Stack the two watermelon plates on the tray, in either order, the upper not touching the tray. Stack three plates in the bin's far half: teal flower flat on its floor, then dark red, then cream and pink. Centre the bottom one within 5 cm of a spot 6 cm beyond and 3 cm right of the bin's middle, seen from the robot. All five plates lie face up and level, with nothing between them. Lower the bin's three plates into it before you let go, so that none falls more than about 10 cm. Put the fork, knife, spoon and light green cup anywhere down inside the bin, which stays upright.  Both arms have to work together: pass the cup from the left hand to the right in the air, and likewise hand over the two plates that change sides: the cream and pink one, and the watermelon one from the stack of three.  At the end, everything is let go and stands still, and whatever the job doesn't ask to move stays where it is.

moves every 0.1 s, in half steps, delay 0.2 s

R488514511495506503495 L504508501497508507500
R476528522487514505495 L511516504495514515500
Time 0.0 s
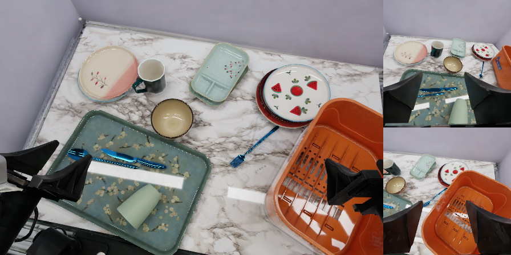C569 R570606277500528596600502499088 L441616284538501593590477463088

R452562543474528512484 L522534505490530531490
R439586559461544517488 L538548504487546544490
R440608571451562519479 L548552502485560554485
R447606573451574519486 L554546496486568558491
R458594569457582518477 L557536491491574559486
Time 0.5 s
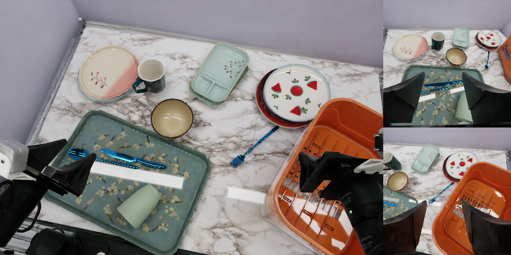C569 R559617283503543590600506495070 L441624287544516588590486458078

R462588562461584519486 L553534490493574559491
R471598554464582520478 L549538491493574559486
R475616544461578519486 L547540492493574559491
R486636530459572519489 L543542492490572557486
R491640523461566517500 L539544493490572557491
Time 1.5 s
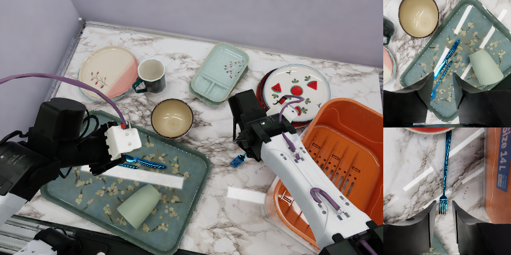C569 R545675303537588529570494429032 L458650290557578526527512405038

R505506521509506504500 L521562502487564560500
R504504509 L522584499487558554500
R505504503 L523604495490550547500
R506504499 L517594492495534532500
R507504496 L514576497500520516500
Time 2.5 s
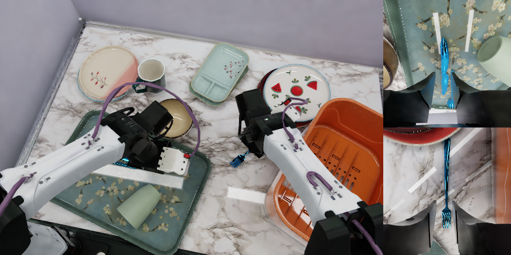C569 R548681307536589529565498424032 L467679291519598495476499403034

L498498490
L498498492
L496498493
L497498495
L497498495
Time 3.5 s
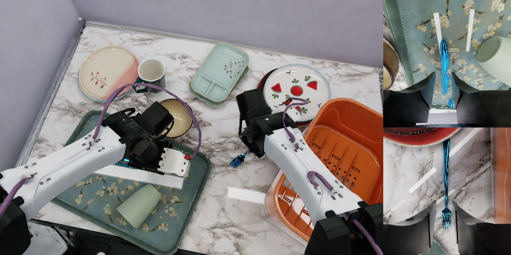C569 R548681307536589529565498424032 L467679291519598494474499403034

R500508498 L502508500
R502516498 L502518498
R502526498 L502526498
R502532500500502498500 L504532499
R501534504 L509534504
R500534508 L511536506
R502532508 L511540506
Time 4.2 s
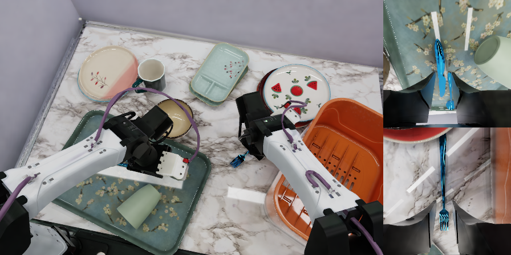C569 R548684306536589527565496424032 L466682289518598493474498403034

R502532508506504501500 L511540506
R500522510506504501500 L510532508
R500514510506502501500 L510520508
R500514510504502499469 L510514508503500497467
R502514510504502499469 L510514508503500497467
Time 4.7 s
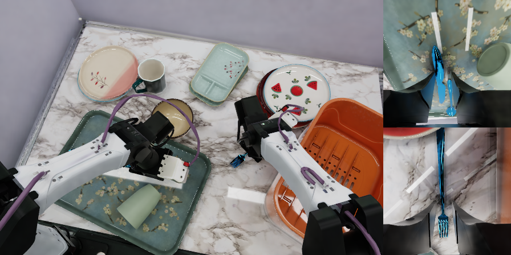C569 R548688305537589526565496424031 L466687288518598493473498404034

R501514506502502500481 L507512505502500498480
R503512503502502500495 L505514503500498498484
R503512503502502500495 L505512503500498498484
R503512503502502500495 L505512503500498498484
R502512502 L505510503
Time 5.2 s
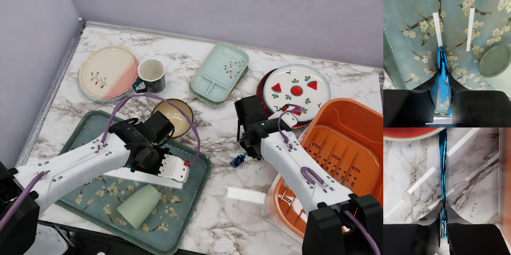C569 R548688306536589528564498424006 L466687289518598494473499404017

R502510502 L505510503
R500508502 L505508503
R500508500 L505506503
R500506500 L505506503
R500506500 L505504503
R500504500 L503502503
R498502498 L503502503
R492498481 L505480503
R486492464 L507456503
R482462455 L523408503495490485490
R480434447 L545360508489480470490
R470384456491488498495 L568330510483468451490
R466336467493478497495 L577318505476458438490
R472294475496460499495 L575326496468450431490
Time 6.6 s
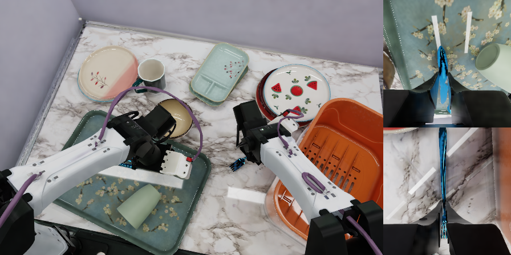C569 R547687302538589526563496422006 L470679290524597492476498403017

R481274471497446503495 L575336489464450428490
R503284440490428502495 L581344486461450425490
R517300418486418503495 L588340491464450422490
R536334402486410503495 L594338498469450417490
R551358398491406504495 L595336503473450414490
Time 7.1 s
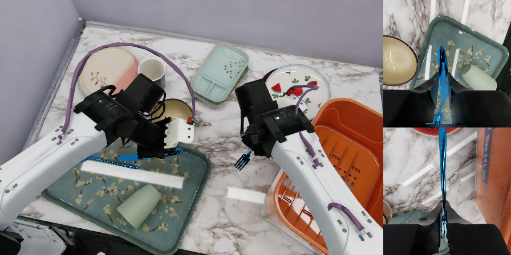C569 R544658300532589532578495438006 L484657291558581489501486401017

R569392395497404503495 L590350500474450411490
R574422391501400504495 L588360501474452411490
R576454389504398501495 L587368503478454411490
R572468400511396504495 L589362505484456409490
R570476409517394504495 L577366507492464420490
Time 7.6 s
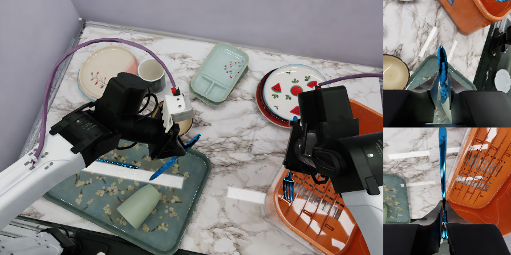C569 R558638282513591538598494479006 L497642290587550502523463410017

R568478417524390505495 L560368513499466431490
R563480425528390504495 L535376521506474445490
R555484426528390504495 L519392520509482459490
R531486438524402505495 L506406517512488471490
R510486451520414506495 L501418512513492477490
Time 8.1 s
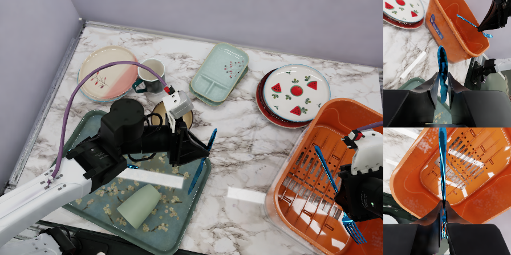C569 R579638263493590542597496524006 L509634289596523515525446420017

R482484473518434508495 L498428509512494481490
R469482488516452509495 L498432509513494483490
R465482500514468509495 L497438507513496485490
R468482503512478510495 L499454506510496490490
R472482502510484510495 L502474508505498495490
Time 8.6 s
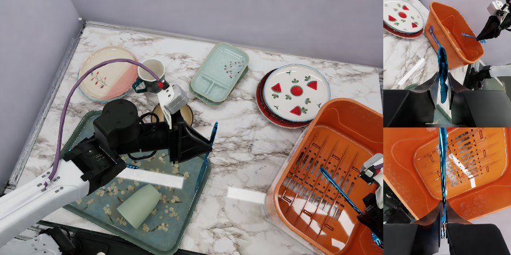C569 R586638255479589541583494555006 L510628290597515519524445420017

R472482502510486510495 L502490508
R476482501508490508495 L501494506
R482484504508494507495 L503498503
R488484503507496503495
R495486503506498501495 L502506500
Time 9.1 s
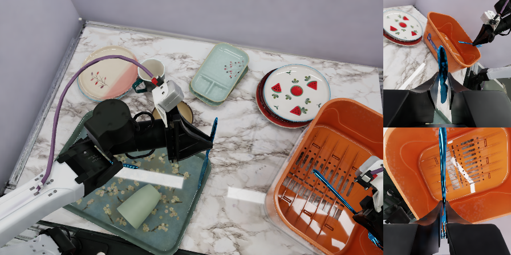C569 R584638255473587541579496561006 L510623290598510520522447418017

R499486504506500499495 L500510500
R501490504 L500512500
R502494502 L500512502
L500512500
L500510500
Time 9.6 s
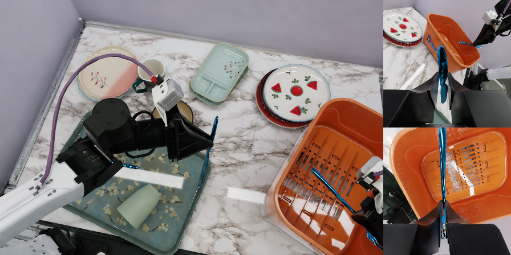C569 R582636255471585543578495562006 L510622290598509520522448418017

L500510502
L500508502
L500506502
hold
hold
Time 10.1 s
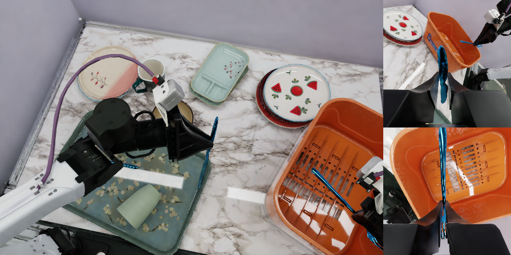C569 R582636255471585544578495562006 L510623290597511520522447418017

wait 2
R502522500496502501495
R503540497493502504495
R503586493484502510495
R499630488475504516495
R497662488471502519495
R499674494473502518495
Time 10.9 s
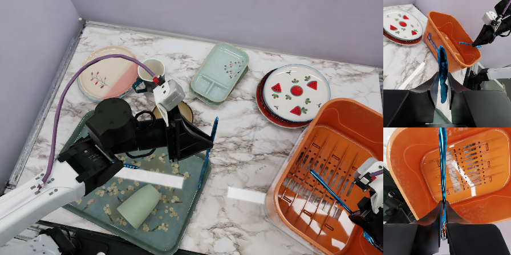C569 R582641254469586541579499562006 L510624290597511520522447418017

R502660502484502512495
R505642505493502504495
R508610508
R508590508
R506560507
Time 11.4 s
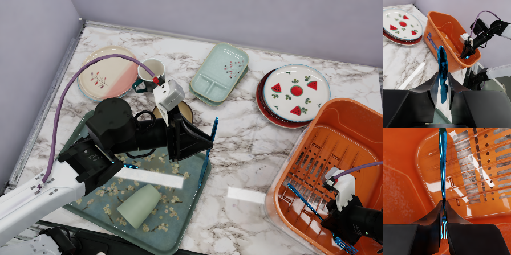C569 R581670252461588528578516560006 L510624290597511520522447418017

R502540502
R499526496498502502521
R493522489495502503521
R490522484493502506518
R490520482493502506500
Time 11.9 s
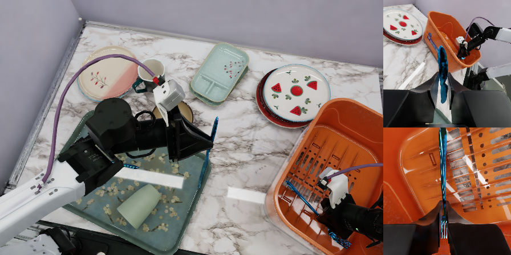C569 R583676255464588532579511561016 L510624290597511520522447418017

R497500476493500506500
R509476475495500505500
R505426487500504510500
R497382503507504515500
R461352525519510522500
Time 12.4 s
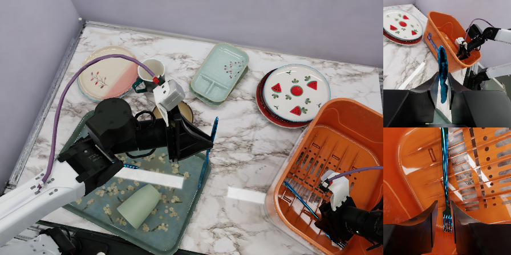C569 R584677252463588531580513558026 L510624290597511520522447418017

R423346533525514531500
R382356530530522543506
R358364534531526548506
R344374535536530551507
R343382541538534551500
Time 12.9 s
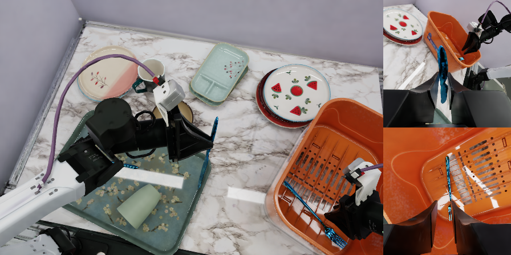C569 R578653258458578546584514553029 L510624290597511520522447418017

R342406545540538551500
R341422552538540553500
R348440562540546551500
R357442575543554548500
R367444583547562547500
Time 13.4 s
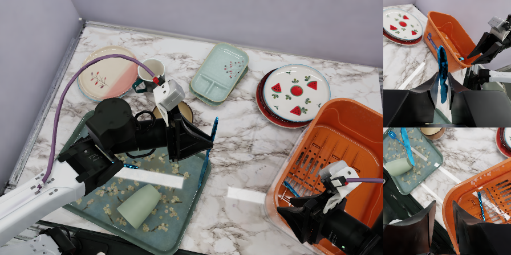C569 R544637261447554566584524548033 L510624290597511520522447418017

R378438588552568550500
R413438587547566545500
R444436580542562542500
R486432565536550533500
R508432545531538528500
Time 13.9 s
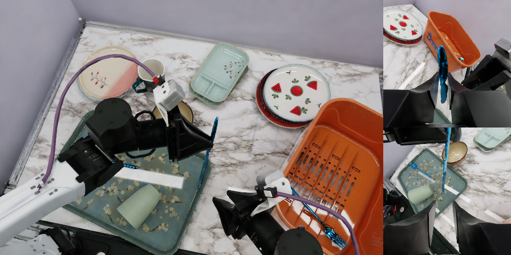C569 R513638267450533580586532540033 L510624290597511520522447418017

R512440528523526521500
R510458518516518515500
R507470511512512510500
R504476507510508508500
R503480505510506506500
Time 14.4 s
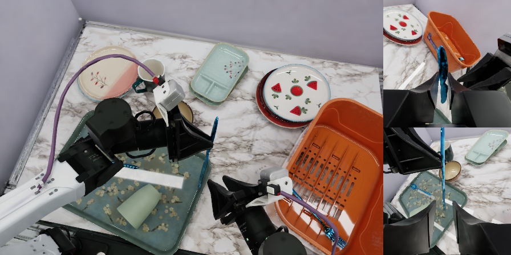C569 R513633274462520590589536529033 L510624290597511520522447418018

R503486503505504505500
R500492500
R500496498
hold
hold
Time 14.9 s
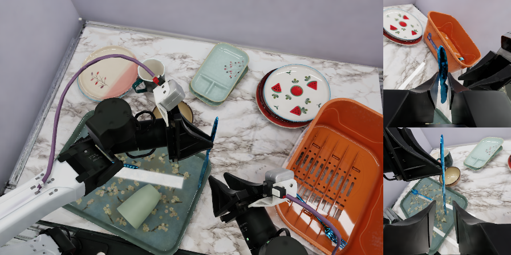C569 R513630275465515592588538527033 L510624290597511520522447418018

hold
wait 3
R492508512
R485514524
R472526547498500500500
R459532564
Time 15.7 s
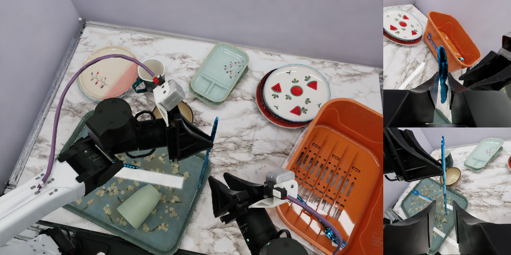C569 R513630275465515592588538527033 L510624290597511520522447418018

R460524568
R464506567506500507500
R474474549511500512500
R482454537513500513500
R489446525513500513500
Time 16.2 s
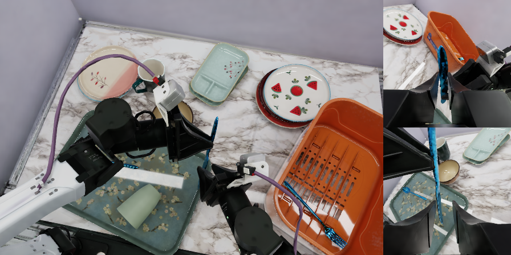C569 R507643283466523591590535525033 L510624290597511520522447418018

R492450520510500510500
R494460520508500508466
R496464519508500507466
R495470515507500505479
R501480512505502503500 L501502496
